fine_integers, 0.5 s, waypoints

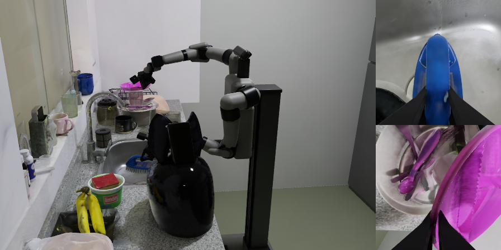R 527 -462 260, 24 -45 -86, 53 -68 50, 5. L 537 -6 -4, 67 -17 -73, -25 -97 -1, 19. Base. Camera 483 1761 821, -10 -93 -34, -99 10 0
52681,-46230,26005,24821,8149,1216,516,53705,-581,-448,28172,-3644,11252,1942,0,0,0

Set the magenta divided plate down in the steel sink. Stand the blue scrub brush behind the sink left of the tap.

52895,-45192,26234,24753,8521,1159,0,54358,170,409,28172,-3644,11252,0,-26,19,-6
